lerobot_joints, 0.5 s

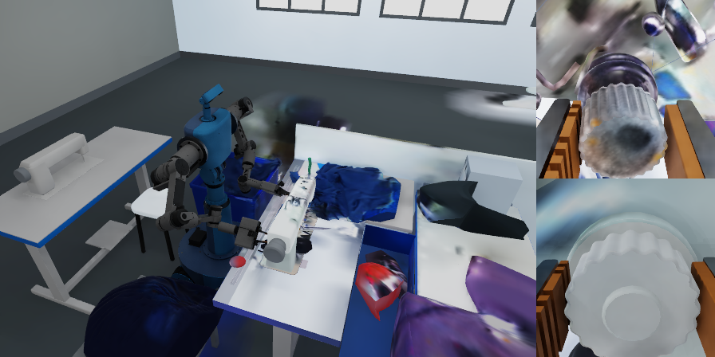R joints -57 34 -112 -62 73 159, 468 -354 88, 100 0 0, 0 -77 -63, 32. L joints 55 112 -46 59 71 -153, 470 -32 119, 99 -12 0, -8 -71 70, 22. Camera 870 -1473 1241, -28 78 -56, 94 34 0
{"right_j1.pos": -57.2, "right_j2.pos": 34.5, "right_j3.pos": -111.5, "right_j4.pos": -61.8, "right_j5.pos": 72.5, "right_j6.pos": 158.9, "right_grip.pos": 47, "left_j1.pos": 55.1, "left_j2.pos": 112.2, "left_j3.pos": -46.2, "left_j4.pos": 58.9, "left_j5.pos": 71.1, "left_j6.pos": -153.3, "left_grip.pos": 32}

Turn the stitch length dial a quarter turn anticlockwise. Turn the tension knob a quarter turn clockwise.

{"right_j1.pos": -57.3, "right_j2.pos": 34.5, "right_j3.pos": -111.4, "right_j4.pos": -62.0, "right_j5.pos": 72.6, "right_j6.pos": 115.0, "right_grip.pos": 30, "left_j1.pos": 55.2, "left_j2.pos": 112.8, "left_j3.pos": -45.4, "left_j4.pos": 59.0, "left_j5.pos": 71.3, "left_j6.pos": -110.1, "left_grip.pos": 16}
